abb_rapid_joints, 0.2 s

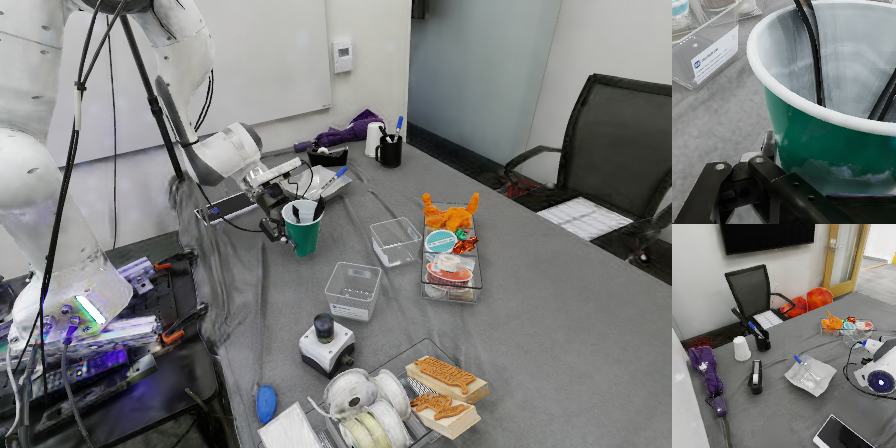R joints 17 28 2 -137 -83 121 -20, 470 -33 70, 30 -79 -53, -93 -36 1, 74. Camera 257 -727 611, 32 76 -57, 90 -44 -7
MoveAbsJ [16.7,28.2,1.7,-136.5,-83.4,120.9,-19.9], vmax, fine, tool0;
g_MoveTo 74.4;

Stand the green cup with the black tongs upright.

MoveAbsJ [19.3,36.1,0.9,-131.2,-85.9,115.7,-14.6], vmax, fine, tool0;
g_MoveTo 73.5;
